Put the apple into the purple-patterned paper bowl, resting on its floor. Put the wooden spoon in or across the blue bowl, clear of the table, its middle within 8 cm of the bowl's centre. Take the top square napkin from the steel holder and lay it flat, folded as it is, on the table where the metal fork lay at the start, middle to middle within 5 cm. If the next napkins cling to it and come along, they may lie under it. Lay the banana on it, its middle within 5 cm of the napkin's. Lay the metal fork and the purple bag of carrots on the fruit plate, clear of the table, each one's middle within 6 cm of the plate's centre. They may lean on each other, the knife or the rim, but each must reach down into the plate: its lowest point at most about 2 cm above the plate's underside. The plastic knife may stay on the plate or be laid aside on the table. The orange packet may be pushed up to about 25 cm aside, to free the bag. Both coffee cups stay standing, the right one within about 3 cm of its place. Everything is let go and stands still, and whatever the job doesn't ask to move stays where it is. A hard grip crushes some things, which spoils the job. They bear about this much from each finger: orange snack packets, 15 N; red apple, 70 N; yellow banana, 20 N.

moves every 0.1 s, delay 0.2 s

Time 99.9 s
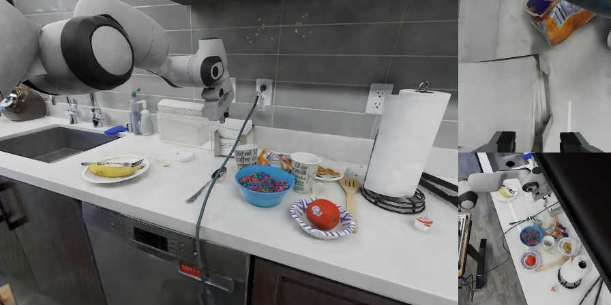C523 R494560473516596524469528409035e433505352

R504513516508496504500
R503512514507496504500
R503511512506496503500
R502508510506497503500
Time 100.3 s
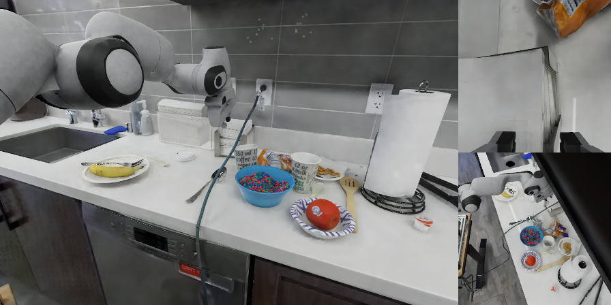C523 R496565476514595529469532410035e436511354

R502507509506497503500
R501507508505497503500
R501507507505497503500
R501507507505497503500
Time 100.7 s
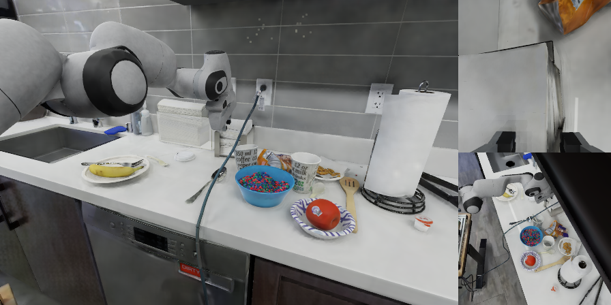C523 R496568478514594530469533411035e436515355

R501506507505497503500
R501504506504497503500
R501502506504497503500
R501500505504497503500
